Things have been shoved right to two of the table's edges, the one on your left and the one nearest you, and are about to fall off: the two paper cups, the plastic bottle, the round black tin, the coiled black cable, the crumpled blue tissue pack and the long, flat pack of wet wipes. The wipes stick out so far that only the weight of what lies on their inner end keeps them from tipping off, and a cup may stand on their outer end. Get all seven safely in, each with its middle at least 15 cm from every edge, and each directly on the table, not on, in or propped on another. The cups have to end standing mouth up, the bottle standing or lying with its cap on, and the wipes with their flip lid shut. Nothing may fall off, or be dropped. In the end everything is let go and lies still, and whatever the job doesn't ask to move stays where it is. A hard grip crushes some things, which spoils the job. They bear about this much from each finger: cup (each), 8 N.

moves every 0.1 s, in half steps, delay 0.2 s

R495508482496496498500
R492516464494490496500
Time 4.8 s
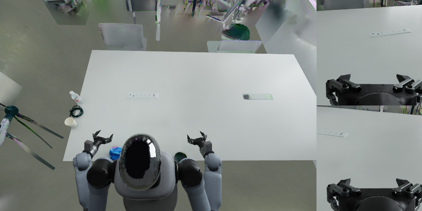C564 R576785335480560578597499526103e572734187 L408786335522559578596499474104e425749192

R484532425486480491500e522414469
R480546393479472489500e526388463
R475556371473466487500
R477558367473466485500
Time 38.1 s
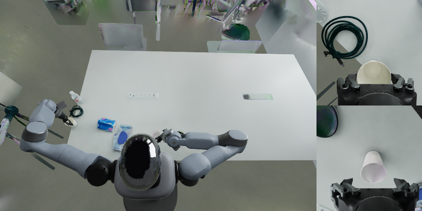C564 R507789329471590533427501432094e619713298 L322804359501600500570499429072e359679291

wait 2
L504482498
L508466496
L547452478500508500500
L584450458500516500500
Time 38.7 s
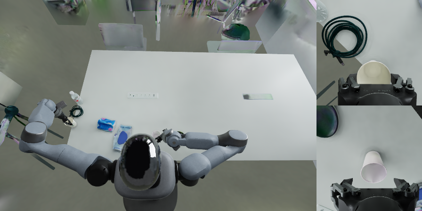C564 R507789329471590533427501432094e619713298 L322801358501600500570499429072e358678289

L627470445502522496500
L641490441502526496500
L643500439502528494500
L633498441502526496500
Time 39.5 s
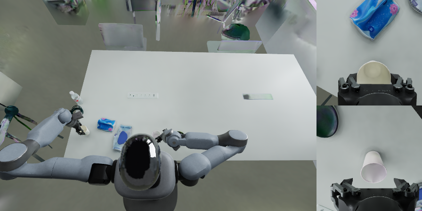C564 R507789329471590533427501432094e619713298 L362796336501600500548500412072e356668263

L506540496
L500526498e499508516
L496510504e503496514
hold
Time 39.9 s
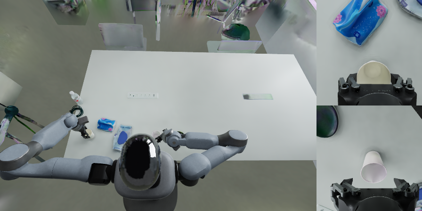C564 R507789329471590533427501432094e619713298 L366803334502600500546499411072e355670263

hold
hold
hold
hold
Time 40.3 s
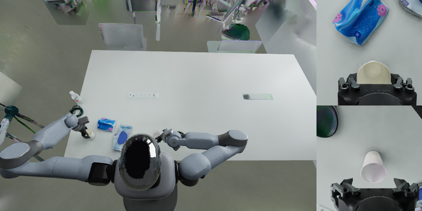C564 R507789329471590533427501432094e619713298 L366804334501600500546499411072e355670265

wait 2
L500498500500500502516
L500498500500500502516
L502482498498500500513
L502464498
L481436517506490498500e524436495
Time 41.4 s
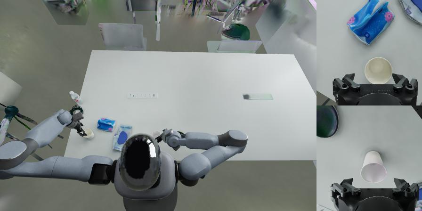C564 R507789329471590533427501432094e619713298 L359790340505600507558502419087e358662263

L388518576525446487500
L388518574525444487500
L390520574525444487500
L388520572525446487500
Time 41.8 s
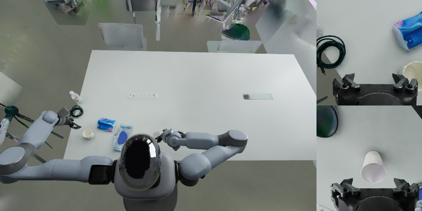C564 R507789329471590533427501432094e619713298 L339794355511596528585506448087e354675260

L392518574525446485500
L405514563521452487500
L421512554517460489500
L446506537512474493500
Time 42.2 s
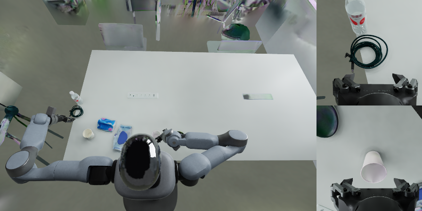C564 R507789329471590533427501432094e619713298 L321798368507589544598503479087e351692259

L465504524508484496500
L483498511504492500500
L494500504
hold
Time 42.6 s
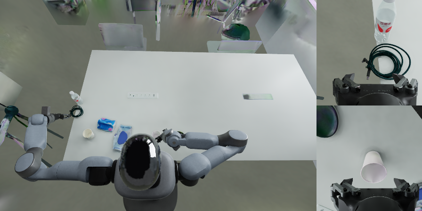C564 R507789329471590533427501432094e619713298 L311799375503585552600499495087e352704260

hold
hold
hold
L502510504500500500466
L501518510500500500466
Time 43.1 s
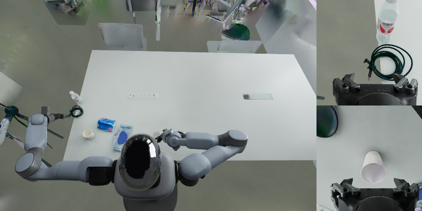C564 R507789329471590533427501432094e619713298 L311799375502585552600500496087e352706261

L501522512500500498474
L499520514500500498492
L497540524
L498562536
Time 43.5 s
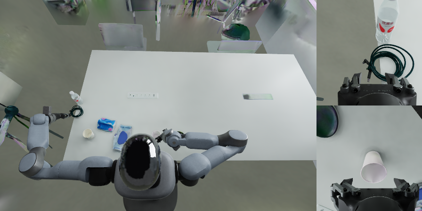C564 R507789329471590533427501432094e619713298 L311803377503585552600500495055e353712264

L502562536
L496544530
L493524518
L497518510
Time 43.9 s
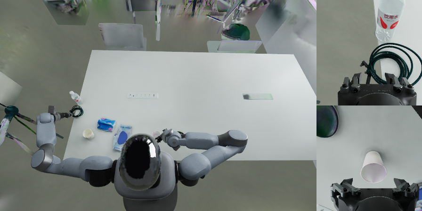C564 R507789329471590533427501432094e619713298 L311814384503585552600499495055e356722270

L496508504
L500504500e498492502
Le496490500
L496500498
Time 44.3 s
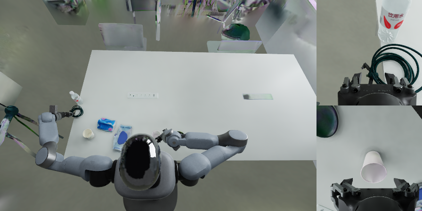C564 R507789329471590533427501432094e619713298 L312816385503585552600499496055e358725273

hold
hold
hold
hold
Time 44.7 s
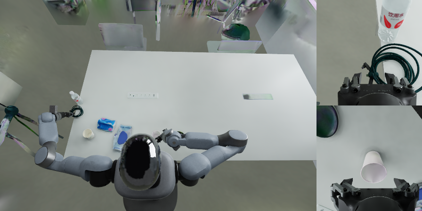C564 R507789329471590533427501432094e619713298 L311816385503585552600499496055e357724274

L500500500500500500460
L500500500500500500460
L500500500500500500470
L500500500500500500489
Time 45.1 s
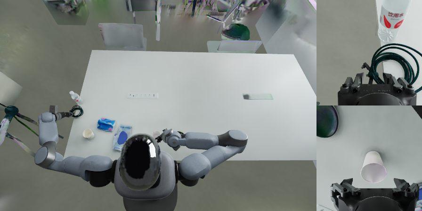C564 R507789329471590533427501432094e619713298 L311816385503585552600499496035e357724274

L500502498500498500492
L500502498500498500492
L500500498500500500492
L502484498
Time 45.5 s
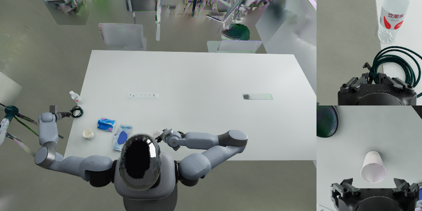C564 R507789329471590533427501432094e619713298 L311816385503585553600499496023e357723273

L506468500
L543448512502508500490
L581442522502514500490
L620462530500522500490
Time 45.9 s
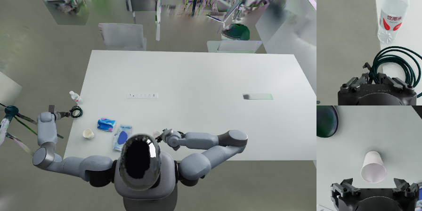C564 R507789329471590533427501432094e619713298 L313811385503585552600499495023e356721271

L638484531500528500490
L638498529502528500490
L625498526502526500490
L605510521500522500490
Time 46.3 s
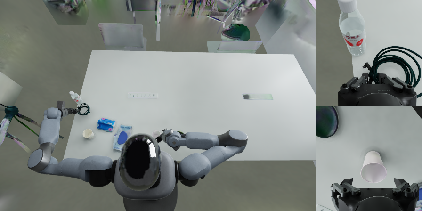C564 R507789329471590533427501432094e619713298 L337806390511585551598500479023e355718268

L589522521502518498490
L553534513502510498490
L522540507e505512514
L504532504e503502512
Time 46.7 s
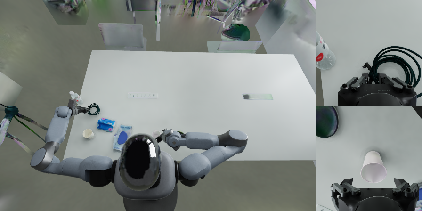C564 R507789329471590533427501432094e619713298 L353810393517585549595500467023e356720270

L500520502
L500504506
L500500506
L502498506
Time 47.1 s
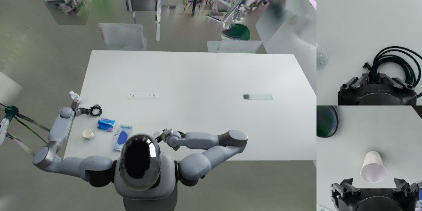C564 R507789329471590533427501432094e619713298 L354816393518585549594500467023e356722271

L502498504
L504498504
L504498504
L502498502
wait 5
L500500500500500500540
L500498500500500500540
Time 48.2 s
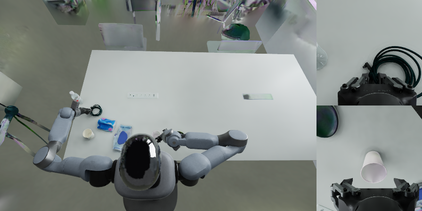C564 R507789329471590533427501432094e619713298 L354816394518585550594500467023e356722271

L498484494500500500540
L495472486500500500526
L477438479502496500514
L469414474504494500507
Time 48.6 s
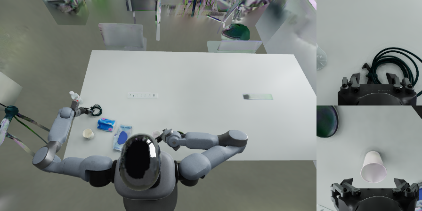C564 R507789329471590533427501432094e619713298 L354813393518585550594499467069e355718269

L438404497512484499500
L421414522518478499500
L408428533518472499500
L400428537520470497500
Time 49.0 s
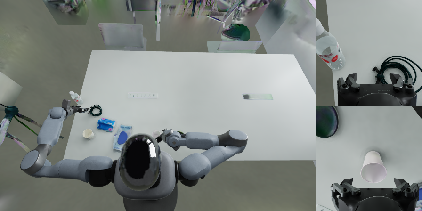C564 R507789329471590533427501432094e619713298 L343795393514580558597500477075e352709264

L414440533518474497500
L425452526514478499500
L451470517510486499500
L469478512508492500500
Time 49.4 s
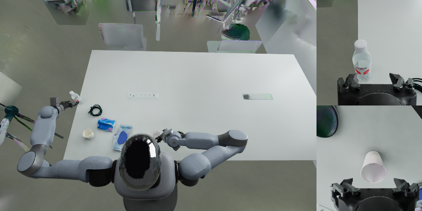C564 R507789329471590533427501432094e619713298 L326782399503572569600500495075e352706263

L486492505
L494500500
hold
hold
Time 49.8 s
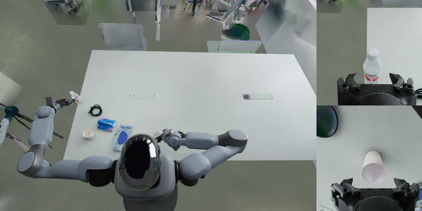C564 R507789329471590533427501432094e619713298 L323779401501569572600500499075e352707264

L499512510498500498509
L499522520498500498509
L502536540502498498507
L499548550
L502552548
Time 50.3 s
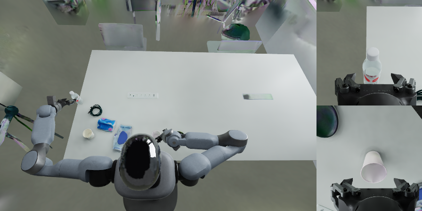C564 R507789329471590533427501432094e619713298 L323782404501570572600500499082e353712267

L494542544
L490530535
L495526528
L495516516
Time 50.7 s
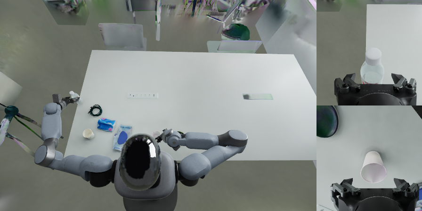C564 R507789329471590533427501432094e619713298 L324793415501569572600499499083e358723277

L497512510e503494518
L496506504e499490510
L494500500
L494496498
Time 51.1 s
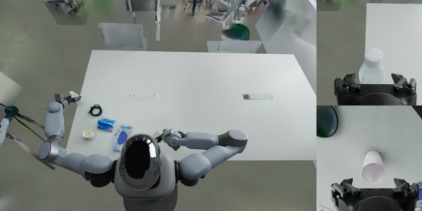C564 R507789329471590533427501432094e619713298 L324796417502569572600499499083e359725281

L496498498
hold
hold
hold
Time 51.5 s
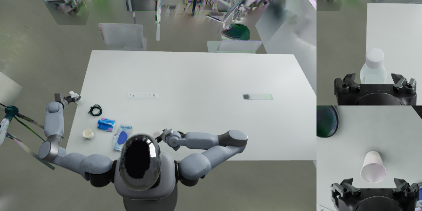C564 R507789329471590533427501432094e619713298 L323795417501569572600499499083e359724282

hold
L500500500498500500467
L500500500498500500467
L500498500500500500475
L500502498500500500492
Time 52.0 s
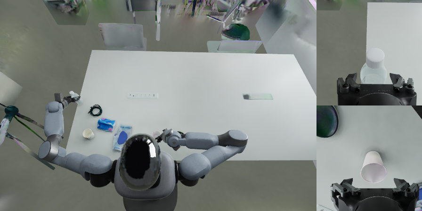C564 R507789329471590533427501432094e619713298 L323795417501570572600499499058e359724282

hold
hold
L504484502
L508468502500500500506
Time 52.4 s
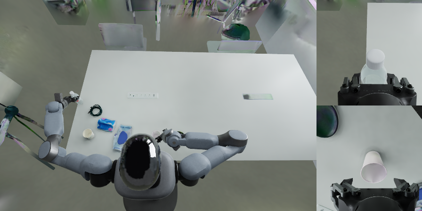C564 R507789329471590533427501432094e619713298 L323795417501570572600499499055e359724281

L543448514502508502500
L577440522502516502500
L616460532502524500500
L630480535502528500500
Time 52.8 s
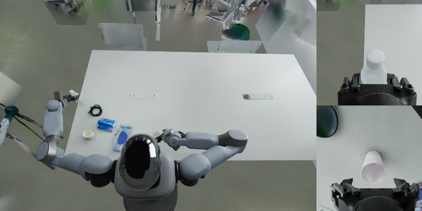C564 R507789329471590533427501432094e619713298 L330788418504570571600500495055e358722281

L632496533500526498500
L626498532500524498500
L600508527502522500500
L583522522502518500500
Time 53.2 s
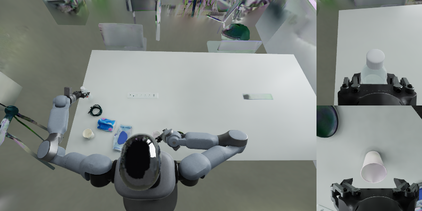C564 R507789329471590533427501432094e619713298 L352786424515570570598499479055e359723282

L547536512500510500500
L518542505e507504512
L500534500e502498508
L496522500
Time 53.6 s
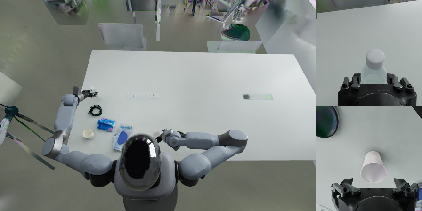C564 R507789329471590533427501432094e619713298 L366792427523569568595499469055e361725286

L498504504
hold
hold
hold
